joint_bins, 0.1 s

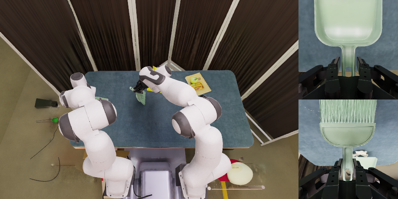R joints 25 25 4 -109 61 138 27, 562 161 182, 0 68 -73, -100 0 0, 20. L joints -6 14 35 -131 2 145 69, 468 531 129, -3 16 -99, -100 -3 2, 35. Camera -91 31 1247, 47 2 -88, 3 -100 -1

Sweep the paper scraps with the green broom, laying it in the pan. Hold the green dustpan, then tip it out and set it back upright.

129 125 127 123 123 129 130 0 125 125 127 123 128 128 124 0
